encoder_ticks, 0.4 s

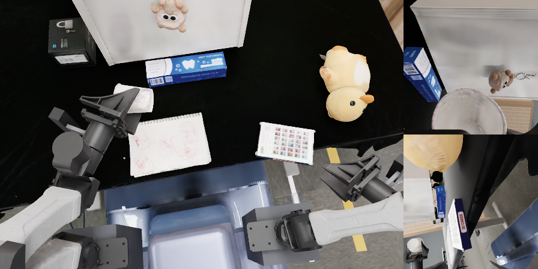R joints -84 123 54 -74 -56 -57, 133 -373 24, 78 52 -34, -28 -19 -94, 63. L joints -17 74 16 55 11 -90, 324 73 179, 88 -46 -5, 5 -1 100, 66. Camera 3 -48 830, 32 -2 -95, -11 -99 -2
1089,3447,2664,1210,1412,1395,63,1855,2891,2231,2678,2170,1018,66

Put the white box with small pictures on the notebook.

1163,3442,2628,1279,1387,1437,63,1855,2891,2231,2678,2170,1018,64
